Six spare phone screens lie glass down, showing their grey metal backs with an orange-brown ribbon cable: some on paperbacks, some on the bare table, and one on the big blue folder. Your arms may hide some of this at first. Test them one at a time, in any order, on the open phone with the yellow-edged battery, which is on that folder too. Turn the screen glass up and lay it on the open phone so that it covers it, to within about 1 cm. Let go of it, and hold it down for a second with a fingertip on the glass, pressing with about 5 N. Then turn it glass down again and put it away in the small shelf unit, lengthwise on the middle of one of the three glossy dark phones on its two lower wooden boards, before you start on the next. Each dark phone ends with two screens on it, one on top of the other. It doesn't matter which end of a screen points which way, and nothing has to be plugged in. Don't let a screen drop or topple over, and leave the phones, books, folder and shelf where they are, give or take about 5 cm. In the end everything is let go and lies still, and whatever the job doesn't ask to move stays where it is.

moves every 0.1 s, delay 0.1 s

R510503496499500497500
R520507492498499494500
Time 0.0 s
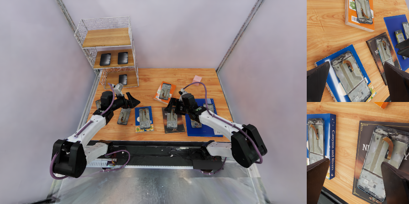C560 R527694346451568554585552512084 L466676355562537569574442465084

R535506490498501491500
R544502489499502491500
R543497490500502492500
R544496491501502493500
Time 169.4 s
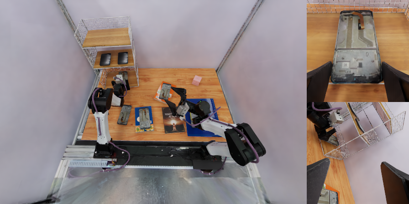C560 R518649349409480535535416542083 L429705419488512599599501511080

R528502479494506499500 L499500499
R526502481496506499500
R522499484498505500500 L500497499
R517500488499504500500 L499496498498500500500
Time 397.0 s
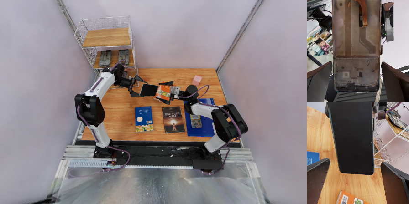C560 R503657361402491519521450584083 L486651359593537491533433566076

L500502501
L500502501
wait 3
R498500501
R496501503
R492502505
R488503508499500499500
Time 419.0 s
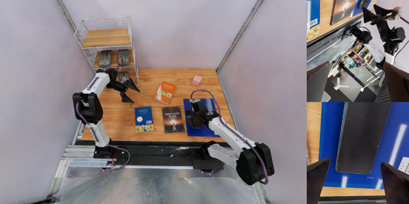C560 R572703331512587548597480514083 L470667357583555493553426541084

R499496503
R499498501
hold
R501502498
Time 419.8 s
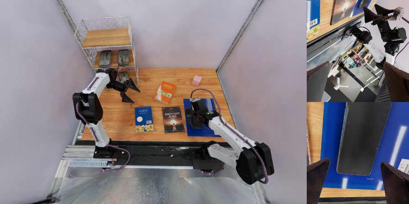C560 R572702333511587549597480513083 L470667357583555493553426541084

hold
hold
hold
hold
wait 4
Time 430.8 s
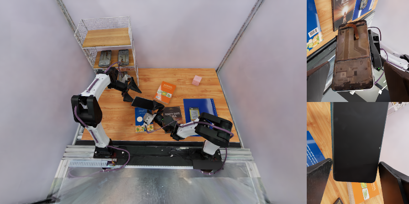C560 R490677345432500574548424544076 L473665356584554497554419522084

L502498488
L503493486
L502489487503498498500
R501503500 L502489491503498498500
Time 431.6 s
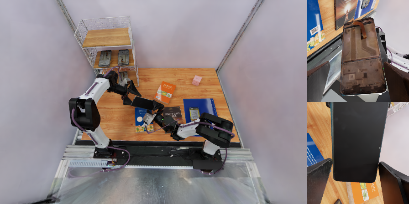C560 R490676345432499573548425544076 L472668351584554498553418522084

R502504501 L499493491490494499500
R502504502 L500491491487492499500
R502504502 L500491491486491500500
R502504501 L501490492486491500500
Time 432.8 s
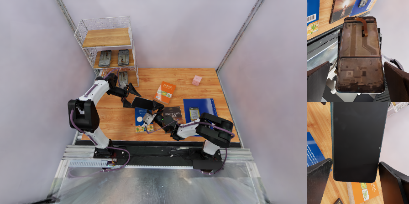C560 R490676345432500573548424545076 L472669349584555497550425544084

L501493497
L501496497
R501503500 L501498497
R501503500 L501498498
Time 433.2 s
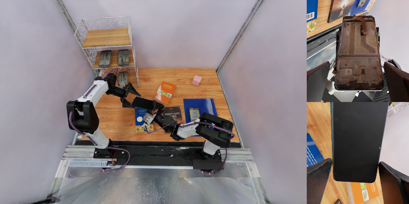C560 R490676345431499573548425545076 L472667349584555498549426545084

R501503500 L501499498
R501503500 L501499498
R500503500 L500499499
R501503500 L501499499
R501503500 L501499499
R501503500
R501503500
R501503500
R501503500
R501503500
R501503500
R500503500
R501503500
R501503500
R501503500
R500502500
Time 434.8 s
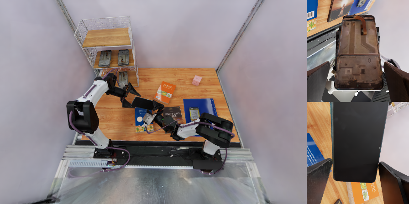C560 R490676345431499573548424545076 L472667348584554498549426546084

hold
R497494500 L499502502
R497494499 L499503503
R497494499 L499503503
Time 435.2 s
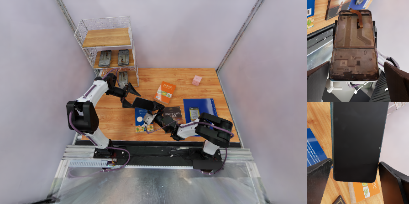C560 R491678345433502574547424545076 L472666348585553497548425546084

R497494499 L498503502501500502478
R497494499 L497504501501500502478
R497495499 L498504501500500501483
R497495500 L499503501500500501486
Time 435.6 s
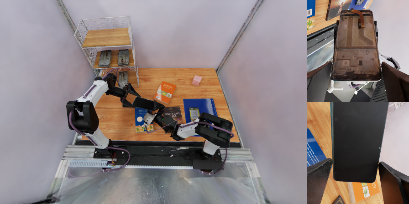C560 R491678345433501574548424544076 L472666348585553497548425546076

R497495500 L499503500500500501486
R497495499 L499503500500500501486
R497495499 L499503500
R497495499 L499503500
R497496500 L499503500
R498496500 L499503500
R498496500 L500503500
R497496499 L500503500
R497495499 L499503500
R498495500 L499502501
R498495500 L499502501
R498495500 L500502501
R499495500 L499502501
R499496500 L499502501
R499496500 L499502501
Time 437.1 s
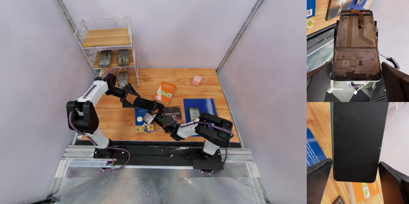C560 R491678345433502574547424545076 L472667348585553498548425546076

R499496500 L499502501
R499496500 L499502501
R499496500 L499502501
R499496499
R499496500
R499496500
R499496500
R499496500
R499496499
R500496499
R500497499501500501514
R500497499501500501509
R500497499501500501508
R503498501
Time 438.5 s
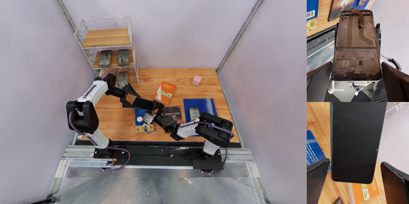C560 R490676345431500572547424545083 L471668348583555498550426545076

R510509499498504498500 L503494500499500496490
R514520498496505494500 L504493501499500495490
R517524491495505492500 L503493506499500496490
R521527485494504490500 L501493511500499497490
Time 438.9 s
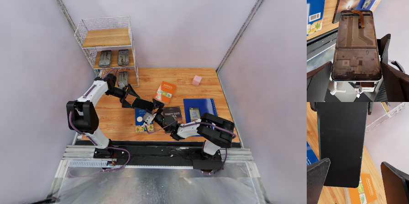C560 R489671344431494572551425543083 L470669348582557498552427545076

R530530488492503490500 L498489516506498501490
R537533495490501490500 L496486516511496504490
R545535509489502490500 L495485511515496508490
R549536518488502491500 L494485508517495512490
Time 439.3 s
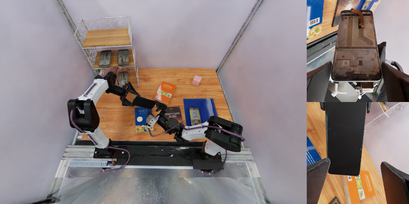C560 R494669341430495572550425544083 L470669352581558500553426542076

R542539518488501491500 L495483505517495512490
R536539516488501491500 L491481506518494514490
R532537514489501492500 L489483507520493516490
R522535508490501492500 L488484508521492518490
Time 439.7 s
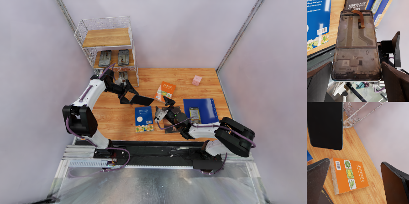C560 R506669348433496574552426543083 L467666353574566512560427534076

R515532503491500493500 L487481510523491519490
R508534497491500493500 L488479510525491519490
R506535496491500493500 L488479511525491518490
R508534497491501493500 L488479513525491518490
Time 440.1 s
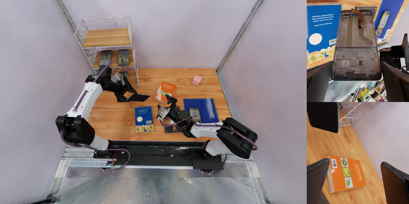C560 R509668351433496574552426543083 L464661355561574530570433523076

R508534497491501493500 L487479513525490518490
R508534497491501493500 L486478514525489518490
R509534497491502493500 L486477515526489518490
R508532498491502493500 L485475515527489518490
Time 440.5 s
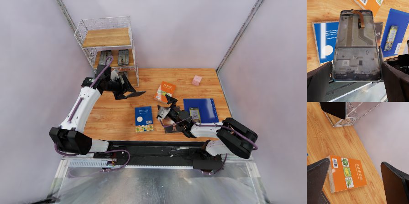C560 R509670350433498574551426544083 L461655356546575548580442513076

R506525499493502495500 L484473516528489517490
R504516501495501497500 L483471517528489517490
R502509501 L483469518529489518490
R501504501 L483466518530489518490
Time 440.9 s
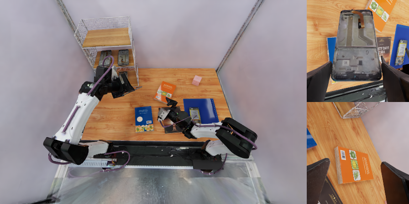C560 R510676349433506574547427549083 L458650357531570564588453508076

L483465518531488518490
L482463517531488517490
R500498501 L481460517532487516490
R500497501 L481457517533487516490
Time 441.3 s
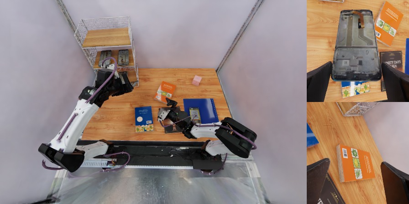C560 R511677349433507574547427550083 L457645358519561577594466503076

R500497500 L481455516533487515490
R499497500 L482452515534487515490
R499497500 L482450514534487514490
R500497500 L482448512534487513490
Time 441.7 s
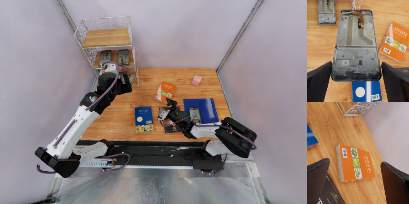C560 R511677350433507574547427550083 L454638361505541591599484502076

R500497500 L481446510534486512490
R500497500 L485450510532489509490
R499497500 L490454509530491507490
R500498500 L493465518524494503490
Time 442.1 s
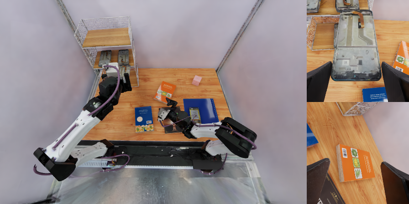C560 R511677350433507574547427550083 L452631363497519598600499504076

R500498500 L495474526519497500490
R500498500 L493480537514497498490
R500498500 L490488545510496497490
R500498501 L492491541508497497490
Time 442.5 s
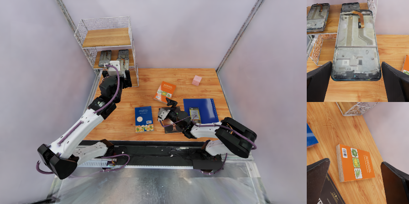C560 R511677350433507574547427550083 L451629371494508599600504506076

R500498500 L494486540509499496490
R500498500 L495476540511499495490
R500498500 L494468538513499494490
L494469537512498494490
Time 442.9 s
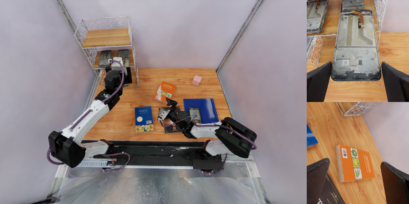C560 R511677350433507574547427550083 L449636384492513599600507507076

L494473532511498495490
L494473528511498495490
L494473524511498496490
L495472520511498496490
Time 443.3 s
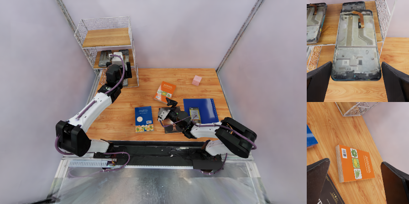C560 R511677350433507574548427549083 L447637393492513599600506508076

L495470517511497496490
L495470514511497496490
L494471512511497496490
L493472512511497496490
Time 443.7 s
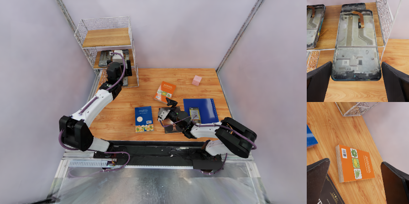C560 R511677350433507574548427549083 L447638397492514599600506508076

L493472512511497496490
L494471512511496496490
L495470510511497496490
L495469507511497496490
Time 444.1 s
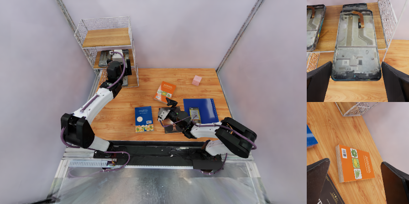C560 R511677350433507574548427549083 L446639400491514599599506508076

L495469505511497496490
L495469504511497496490
L496469504511497496490
L495470504511497496490
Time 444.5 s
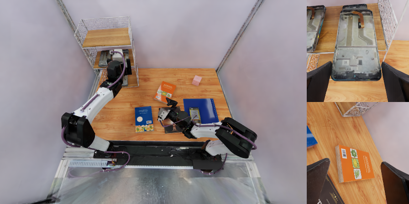C560 R511677350433507574548427549083 L446638401491514599599506508076

L496472503510497496490
L496478502508497497490
L497486501505498498490
L498493500503498499490
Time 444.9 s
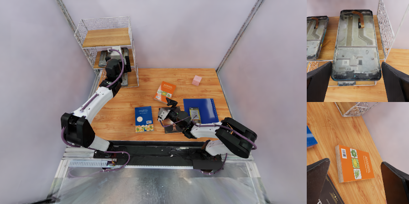C560 R511677350433507574548427549083 L446633402490508599600503509076

L499497499
hold
L500501499
L501502499
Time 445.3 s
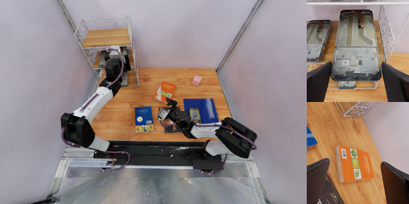C560 R511677350433507574548427549083 L445631402488504599599502512076

L501502499
L501502499
L500502499
L500502499
L500502499
L500502499
hold
hold
L501502499
L501502499
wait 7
L500503503499501499490
L501506506497502499490
L500511514496502499490
L500514523494501499490
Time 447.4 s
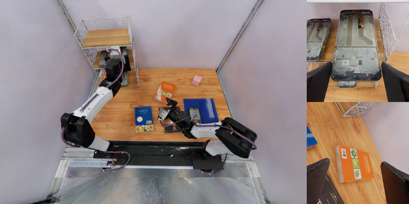C560 R511677350433507574548427549083 L445632402488506599599502511076

L500516532494501498490
L501520537493501498490
L501520536494501498490
L500516533495501498490
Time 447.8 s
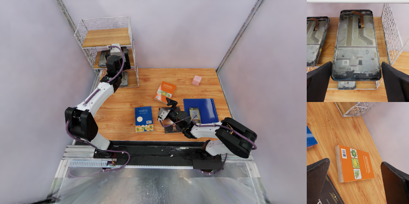C560 R511677350433507574548427549083 L443636410488511599599502512076

L501509525497501499490
L502506519
L502506515501501499490
L502509513
